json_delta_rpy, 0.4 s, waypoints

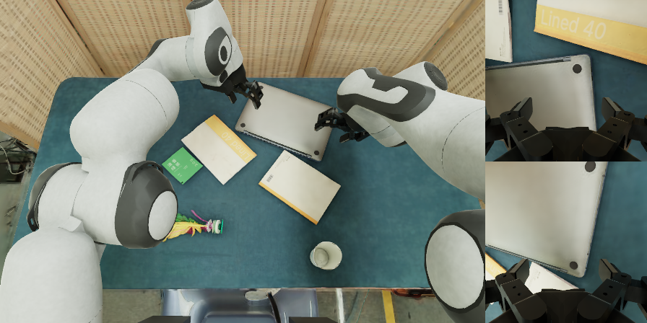R 608 -263 94, 9 36 -93, -23 -90 -37, 85. L 713 -11 92, -18 -32 -93, 46 80 -37, 85. Camera 211 0 851, 37 0 -93, 1 -100 1

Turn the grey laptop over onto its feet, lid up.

{"right": {"position": {"x": 3.2, "y": 1.9, "z": -27.4}, "rotation": {"roll": 0.3, "pitch": -0.3, "yaw": 0.1}}, "left": {"position": {"x": 0.5, "y": 3.0, "z": -26.5}, "rotation": {"roll": -0.1, "pitch": 0.4, "yaw": 0.0}}}
